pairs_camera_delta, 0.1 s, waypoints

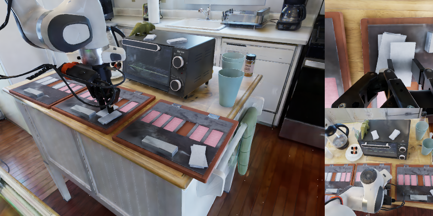R -193 0 704, 3 84 54, -83 -28 48, 34. Camera 410, -3 -85 -52

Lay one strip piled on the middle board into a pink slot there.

position x=-46 y=-55 z=+56 rotation rx=-0.8 ry=-0.4 rz=-0.8 grip=-34
